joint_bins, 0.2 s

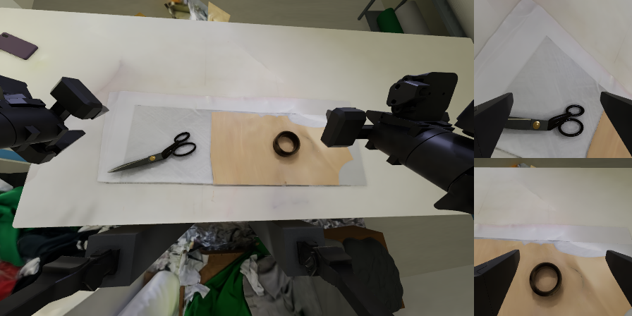R joints 1 69 73 -45 -1 0, 347 -302 273, 75 3 -66, 3 -100 -2, 86. L joints -6 83 76 -52 1 -44, 360 266 196, 51 -8 -85, 50 -78 37, 86. Camera 193 -45 539, 23 -7 -97, -2 -100 7

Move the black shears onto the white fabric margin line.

128 128 128 128 128 128 255 122 140 131 120 127 90 255
